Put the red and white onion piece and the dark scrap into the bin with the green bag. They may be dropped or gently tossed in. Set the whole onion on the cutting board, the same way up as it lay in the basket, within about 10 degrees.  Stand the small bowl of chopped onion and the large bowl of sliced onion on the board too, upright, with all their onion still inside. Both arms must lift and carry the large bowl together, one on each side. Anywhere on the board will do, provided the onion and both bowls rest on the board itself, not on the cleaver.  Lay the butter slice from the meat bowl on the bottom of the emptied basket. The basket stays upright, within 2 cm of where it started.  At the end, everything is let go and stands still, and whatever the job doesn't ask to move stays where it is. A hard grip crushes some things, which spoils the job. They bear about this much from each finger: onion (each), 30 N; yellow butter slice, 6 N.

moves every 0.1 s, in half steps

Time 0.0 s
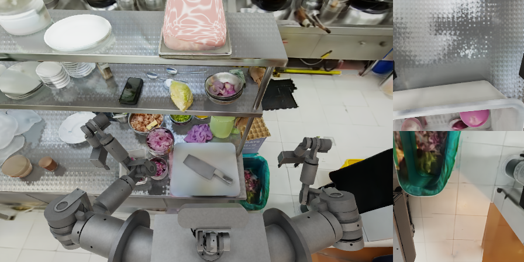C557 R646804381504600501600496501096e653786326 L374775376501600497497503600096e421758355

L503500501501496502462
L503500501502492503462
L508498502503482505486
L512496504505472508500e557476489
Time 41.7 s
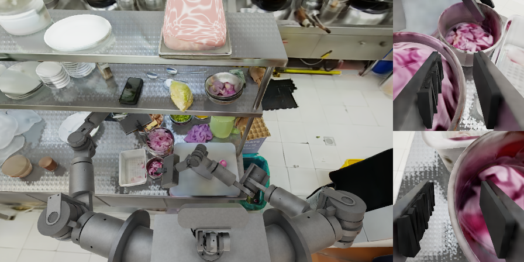C557 R442778354426567500500500600034e569760331 L430754397544564437418499442023e359712374

R500500500500498500488
R500500500500498500488
R500500500500500500488
R500500500500500500488
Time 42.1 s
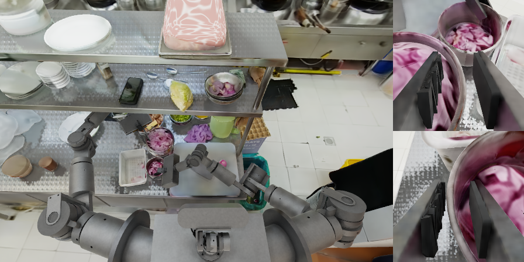C557 R442778354426567499499500600017e569760331 L430754397544564437418499442023e359712374

R500500500500500500491
R500500500500500500493
R500500500500500500494
R500500500500500500495
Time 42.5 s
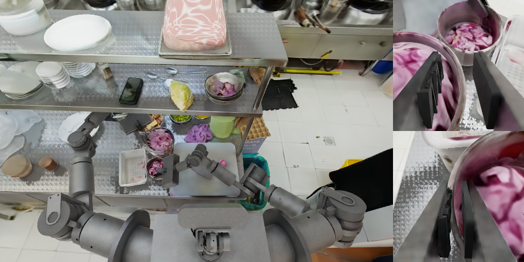C557 R442778354426567499499500600007e569760331 L430754397544564437418499442023e359712374

R500500500500500500495
R500500500500500500495
R500500500500500500504
R500490500
R500478500
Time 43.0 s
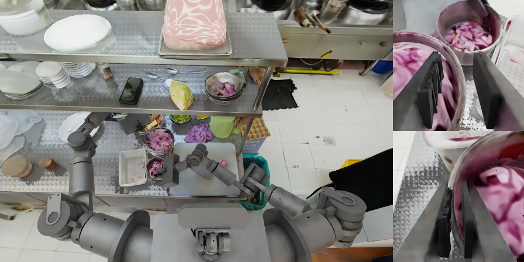C557 R442778354426567499499500600007e569760331 L430754397544564437418499442023e359712374

R498456501
R498440501
R498450501
R498466501
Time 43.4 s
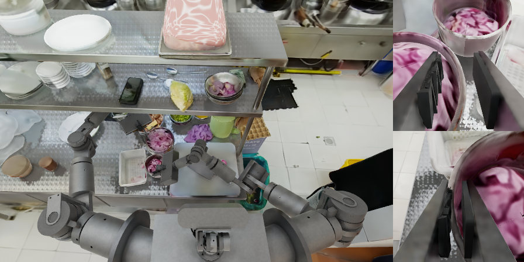C557 R442768354426567499499500600007e566755334 L430754397544564437418499442023e359712374

R500484500
R500494500
hold
hold
R507498500
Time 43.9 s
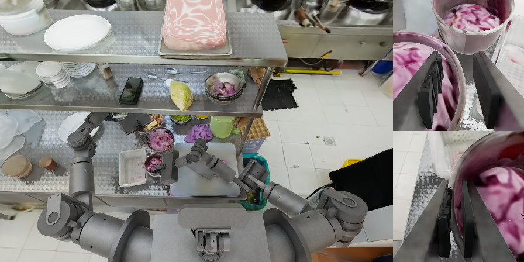C557 R442766354426567499499500600007e567755334 L430754397544564437418499442023e359712374

R516498502
R538496507500504500500
R556492509500506500500
R573492517500516500500
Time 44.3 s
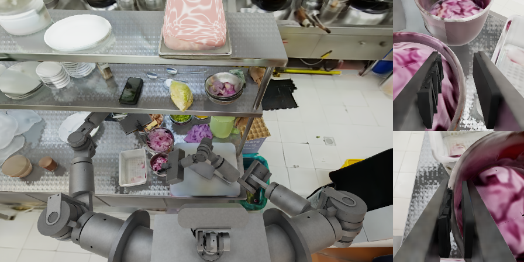C557 R449765354426567501501500600007e571758335 L430754397544564437418499442023e359712374

R586490525500524500500
R588494536500532500500
R584496545500540500500
R580500553501542502500
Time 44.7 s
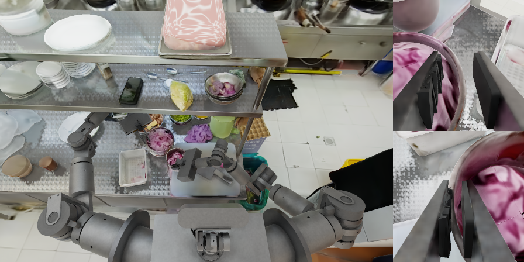C557 R470763364429567522530500595007e581767335 L430754397544564437418499442023e359712374

R576502558501542502500
R576504558500542500500
R575502561500540500500e527512509
R574502559500534500500e530510514
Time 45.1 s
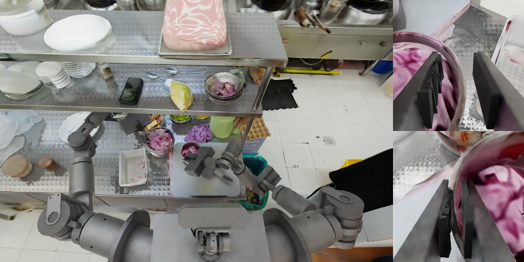C557 R484764375438567541555500584007e586771335 L430754397544564437418499442023e359712374

R577502560500530500500
R579504556500524500500
R580506553500518500500
R565518541500508500500
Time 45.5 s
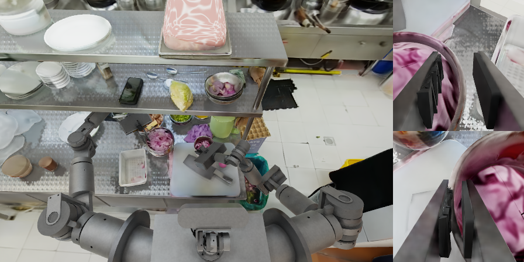C557 R503765388446567551569500572007e595774338 L430754397544564437418499442023e359712374

R550530529
R529534515
R509532503
R502524499
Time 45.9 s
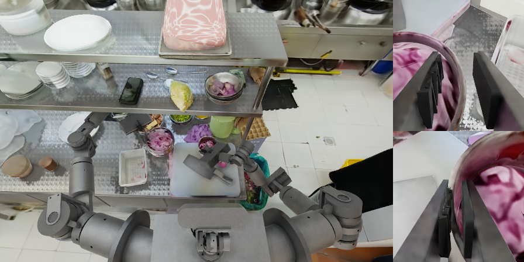C557 R508771391446567552570501572007e602778337 L430754397544564437418499442023e359712374

R500518500
R500510500500500500525
R500504500500502500525
R500502500500502500508
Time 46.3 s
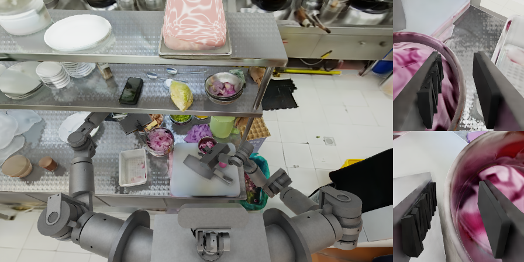C557 R508773391447567552570500571032e603779336 L430754397544564437418499442023e359712374

hold
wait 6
R500488500
R500478500
R495454503
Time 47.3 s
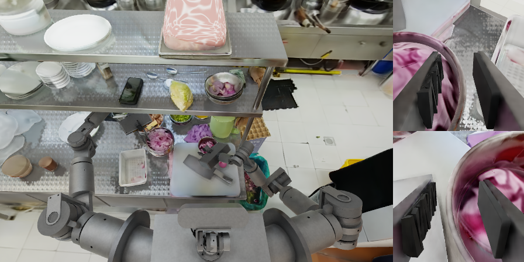C557 R508770391447567552570500571032e600777337 L430754397544564437418499442023e359712374

R490436507
R459422524502502503500
R432418542504506507500
R412428552504508507500
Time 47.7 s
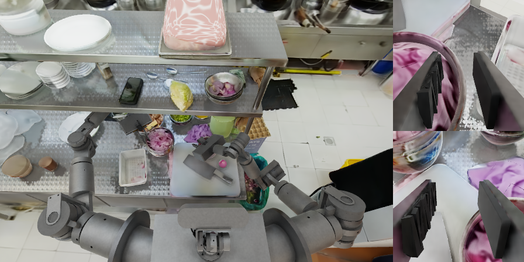C557 R497754398447565555573501569032e589766343 L430754397544564437418499442023e359712374

R401442560504510507500
R396472568504510507491e425444494
R394498571505510504491e431448485
R404518562506510501500
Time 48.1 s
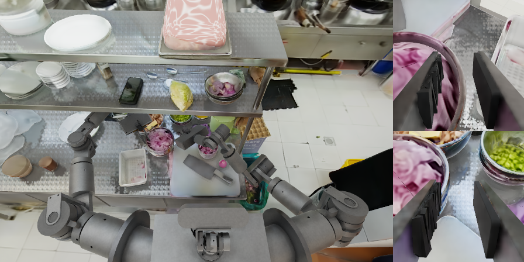C557 R478750412449561561578502563025e575755343 L430754397544564437418499442023e359712374

R416524557506508501500
R437524546506506501500
R454518535504506499500
R471514521
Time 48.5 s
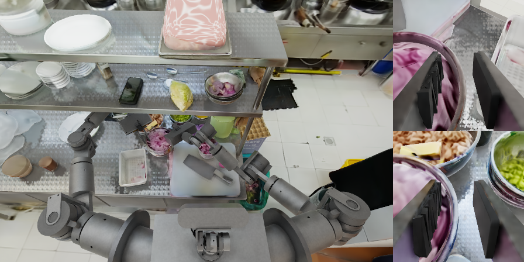C557 R463755422452558566581500559024e567746343 L430754397544564437418499442023e359712374

R482506509
R492502505
hold
Re497506492
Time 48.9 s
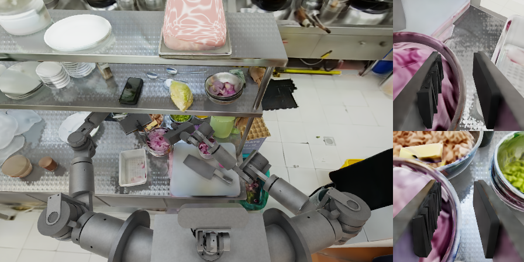C557 R461755424452558566581500558024e566744343 L430754397544564437418499442023e359712374

Re497506492
hold
hold
hold
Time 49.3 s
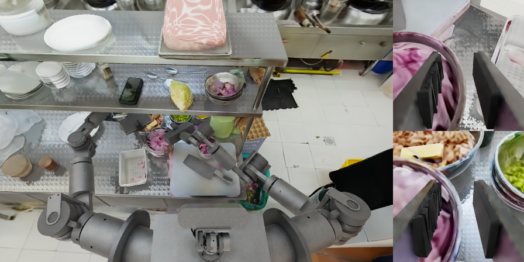C557 R461755424452558566581500558024e565744342 L430754397544564437418499442023e359712374

hold
hold
hold
R503510501 L498508497
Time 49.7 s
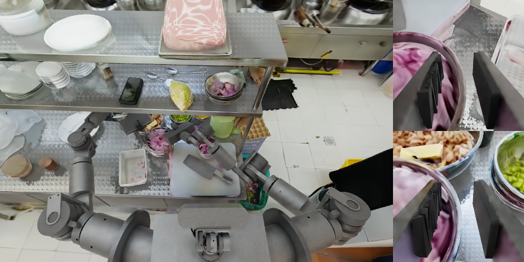C557 R461756424452558566581500558024e565744342 L430755397544564437418499442023e359712374

R507518503 L493514493
R505534504 L494532494
R504548502 L498546497
R503546501 L499542498
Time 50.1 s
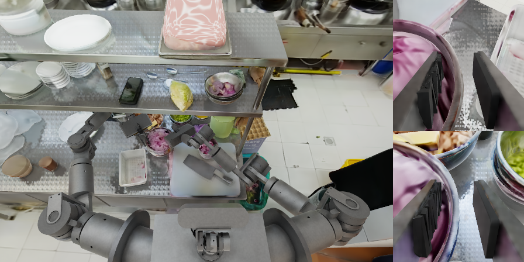C557 R462763424452558566581500559024e567748341 L429762396544564437418500442023e358715373

R502536499 L500532500
R500526500 L500524500
R500520500 L500520500
R499510498501502502489 L504510502500500500490
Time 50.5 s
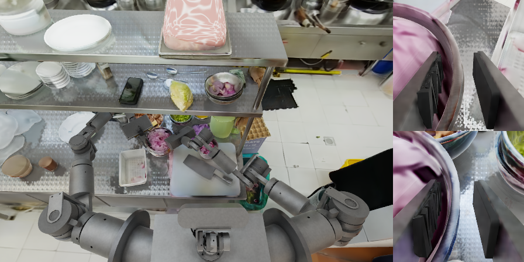C557 R462768424452558566581500559024e567750340 L429766396544564437418500442023e358717373

R495504496501500502489 L505502504500500500490
R496502498500500500484 L504500502500500500484
R500500500500500500486 L502500499500500500486
L499500498
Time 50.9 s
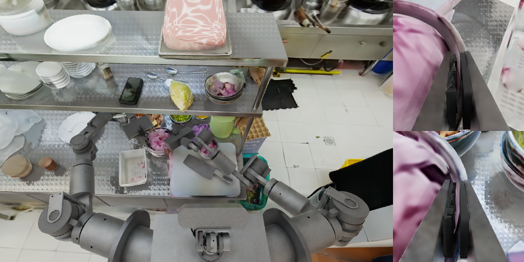C557 R461768423452557566581501558004e567751339 L430767396544564438419500442003e359717373

hold
hold
R501490502 L499490498
R501480502 L499478498
R502462503 L499460498
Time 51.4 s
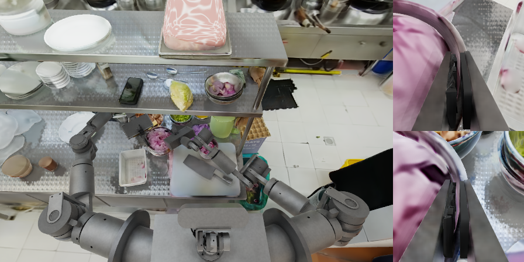C557 R461765423452557566581501558004e567749340 L430764396544564438419499442003e359716373

R502448503 L500448500
R502456503 L498458501
R502470503 L497470499
R501486502 L499484498
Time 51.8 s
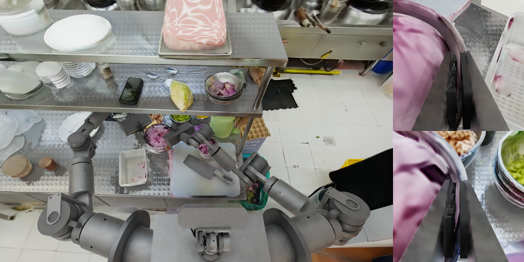C557 R461757423451557566581501558004e566746341 L430756397544564438419500442003e359712374

R502496503 L500496500
hold
hold
hold
R507500496 L502498492
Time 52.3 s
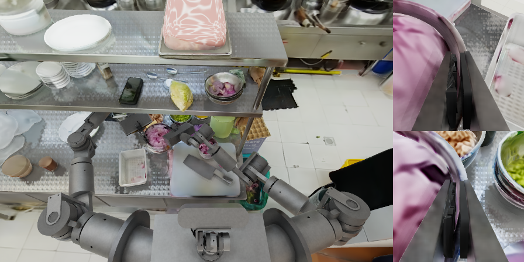C557 R461757423451557566581501558004e566746341 L430756397544564438419500442003e359712374

R510500489 L506498487
R517500479 L514500474
R524502468 L523500461
R533502455499498498498 L530498447500498500498
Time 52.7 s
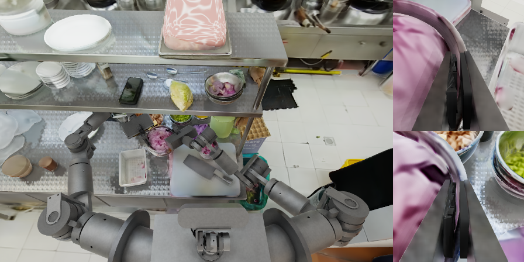C557 R464757418452557566581501559003e567750339 L434756391544564438419499442003e355713373

R539502446 L538498437
R540500441502496499498 L539498432501496497498
R542502439502494499498 L541498431501494497498
R540504441500494500498 L541498431500496500498
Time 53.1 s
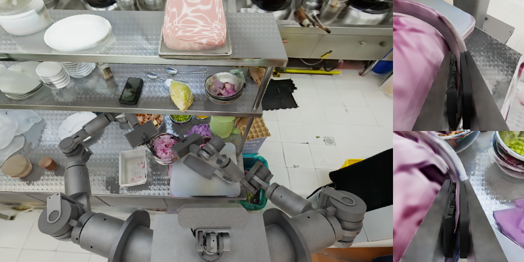C557 R473756403449557564579501561003e573762335 L444755375548564440422500438003e348717369

R540504441500494500498 L542498430500496500498
R540502441502492499498 L542498430500494500498
R540502441502492499498e536530500 L541498428500494500498
R540502441499494498498e535526503 L541498428499496498498
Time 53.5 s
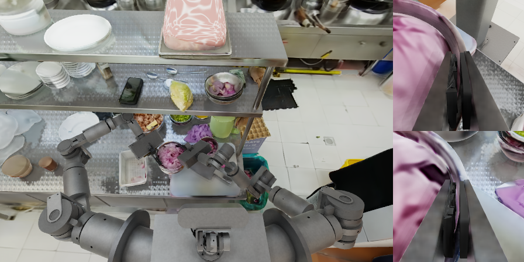C557 R481756389446557561575501566003e580769332 L454755360550564442425499434003e345719367

R541502442499494498498 L542498430499496498498
R540502441 L542498430500496500498
R542502439502496499498 L542498430
R542500439 L541498431500498500498
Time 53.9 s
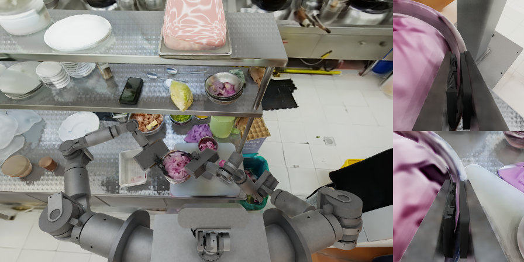C557 R490756376444557560573501568003e584775328 L463755346552564444427499431003e347721368

R540502441502496499498 L539500432
R532512453e522520490 L530510447e521520503
R526522466e525520491 L523518461e517526501
R514524484 L512520478
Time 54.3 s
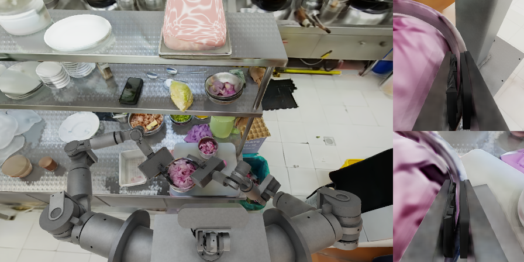C557 R496759366443557559572500569004e589779325 L469758336553564444428499431003e351724368

R505524497 L502522492
R504520502 L501518497
R502518503 L499514498
R502510503500502500518 L499508498502500499518
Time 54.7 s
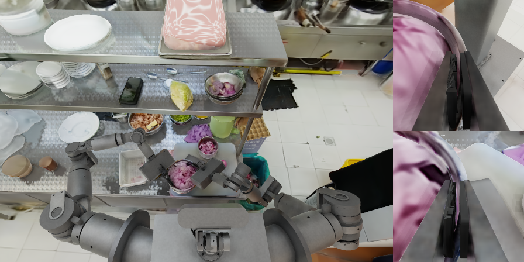C557 R496763366443557559572500569009e591781324 L469761335553564444428499431008e351726368

R502504503500502500518 L499502498502500499518
R500500500500500500507 L500500500500500500507
hold
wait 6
R501490502 L500490500
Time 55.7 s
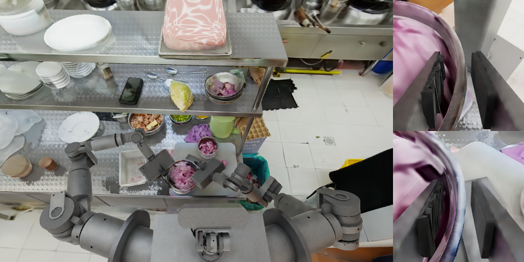C557 R497763367444557559573500569021e591781324 L469761335553564444428500431020e350726368

R501480502 L500480500
R502458503 L498458501
R504438507 L498440501
R519430526 L467446519507492493500
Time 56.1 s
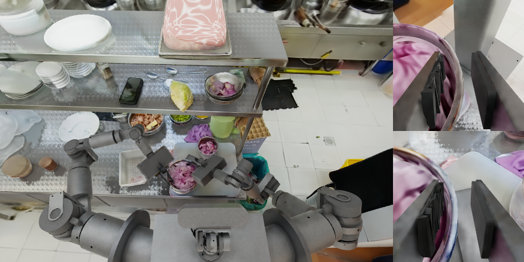C557 R498753368444558559572500569021e586776328 L468752336554564445428501430020e348723367

R533432543 L436460537513482487500
R536444548 L412484555518472484500
R533454548 L398502566520466480500e354536382
R525470534500500500540e508476538 L392510568519464478500e358540354
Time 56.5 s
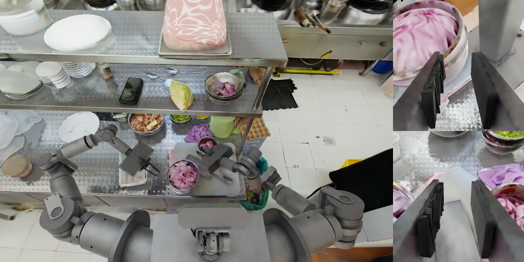C557 R505742377443557559572500569033e586770337 L449748348572561468446521419020e322725348

R515482519500500500540e507484526 L392512568518464476500
R507490510500500500525 L398512564515466476500
R502496503500500500510 L407514558514468477500
L419514555510470479526
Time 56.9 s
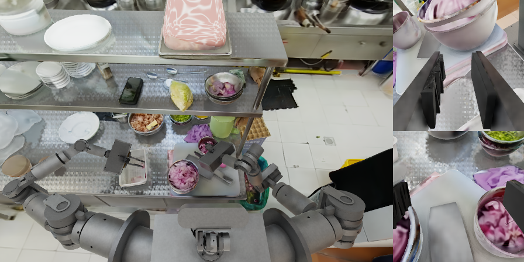C557 R506740379443558559572500569070e586768340 L429750362588548494473540412030e300725317

L429514553506472484526
L441516553506474487506
L448514553506476487500
L456516557505474485500
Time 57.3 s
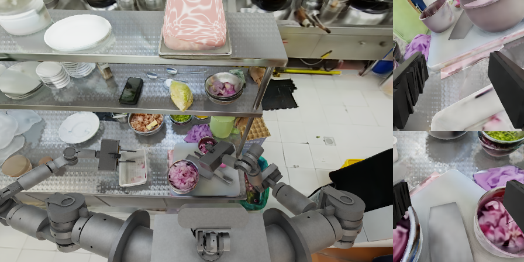C557 R506740379443558559572500569071e586768340 L417752374592537515496547412046e294717303

L461518561505472485500
L472518563501472487500
L481518570500470488500
L499518575501468490500
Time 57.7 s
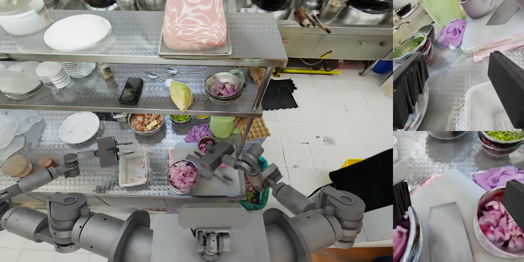C557 R506740379443557559572500569071e586768340 L412754388590528534517548414046e293715301

L512520578499466491500
L529520581497466492500
L539520582495466492500e541628526
L546522578486468493500e553630537
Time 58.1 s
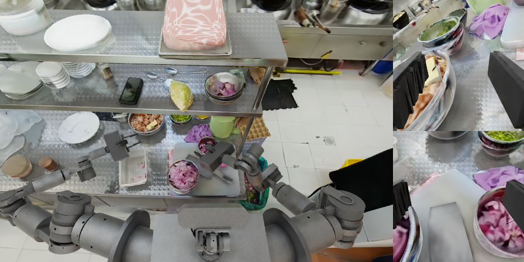C557 R506740379443557559572500569071e586768340 L418759408578525557543545422046e299729310

L539524586478466493500e559600555
L538506580479476497500
L535498565476484499500
L525494557473486503500
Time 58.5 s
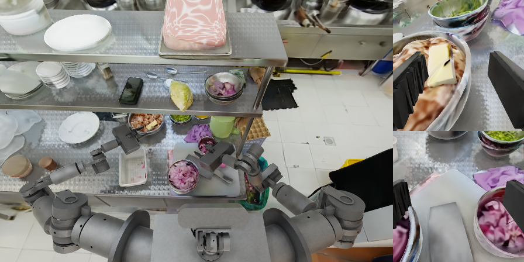C557 R506740379443557559572500569071e586768340 L424762424567536565558529424046e309739324

L525492550472488504500
L524490549470488505500
L524490544468490506500e555492577
L522488541469492508500e559490576
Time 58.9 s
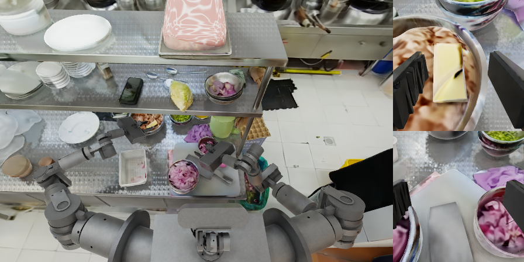C557 R506740379443557559572500569071e586768340 L428762433559555559564513424046e319735341

L522490538467492507500
L518490531471494507500
L515488523477496508500
L509492518483496506500
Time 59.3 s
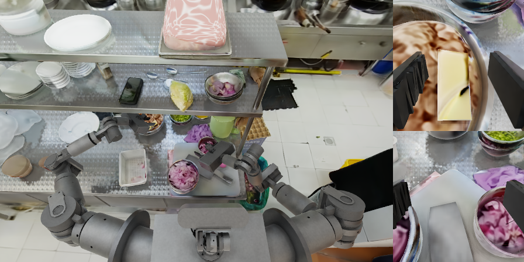C557 R506740379443557559572500569071e586768340 L431761439553570549567501426046e329730354

L508492512491498504500
L503498505e514502510
Le507508503
hold
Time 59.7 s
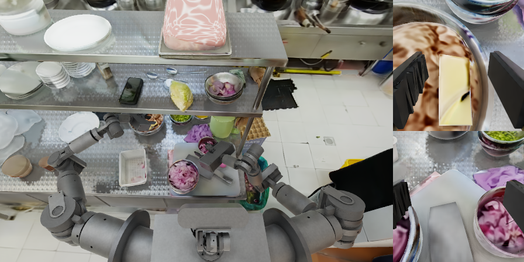C557 R506740379443557559572500569071e586768340 L432761440551572547567500426046e332729357

hold
hold
L496508501497500502500
L493518500494500506500
L493526500489500512500
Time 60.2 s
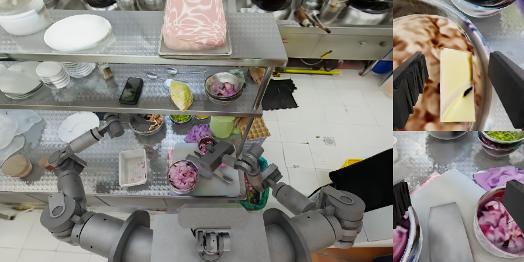C557 R506740379443557559572500569071e586768340 L431764440549575544567500426046e334728358

L494530499481500519500
L499526498483500521500
L503524501483500518500
L501524502487500513500
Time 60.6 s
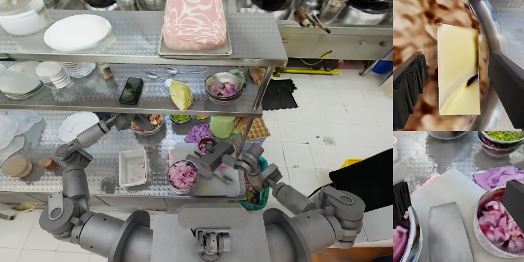C557 R506740379443557559572500569071e586768340 L430770440537587533568499426046e342724364

L503518501494500509500
L502516499498500504495
L500516500500500500495
L498510501500500500495
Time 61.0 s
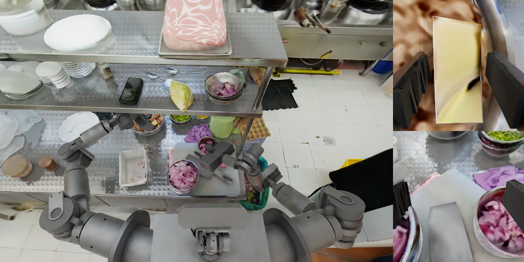C557 R506740379443557559572500569071e586768340 L430773440535588532568500426042e344724365

L500502500500500500495
L500500500500500500495e504510499
L499500498500500500495
L502502499500500500495
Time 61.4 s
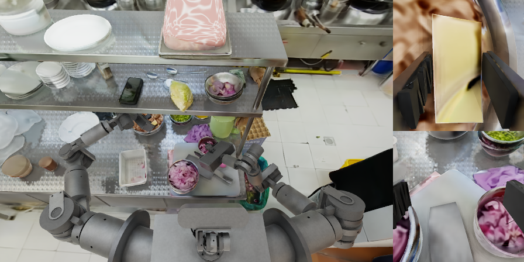C557 R506740379443557559572500569071e586768340 L430773440535588532567500426035e344726365

hold
hold
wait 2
L500488500
L500478500501500497500
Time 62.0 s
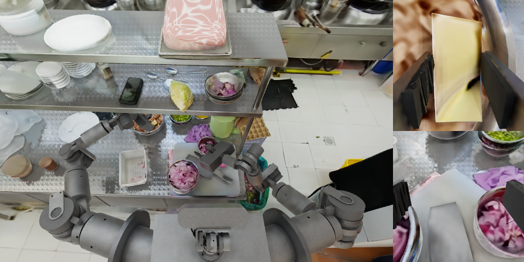C557 R506740379443557559572500569071e586768340 L430772440535588532568500426034e344726365

L501472502508500490500
L501474502514500484500
L498478501515500483500
L497480499515500483500
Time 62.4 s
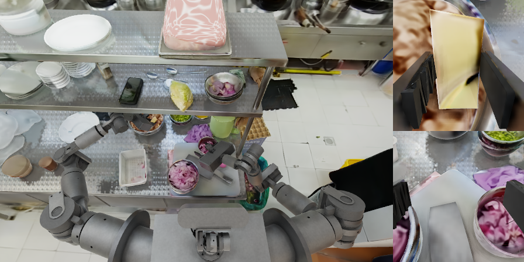C557 R506740379443557559572500569071e586768340 L431766440545580540567500426034e338728361

L497480499511500488500
L497482499507500493500
L500488500
hold
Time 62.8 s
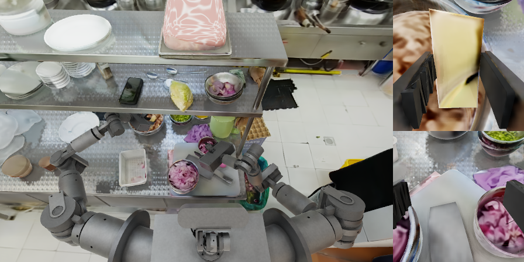C557 R506740379443557559572500569071e586768340 L430763440549575544567500426034e334729358

hold
hold
L496500491500504500500
L495500482499508503500
L489500462499516506500
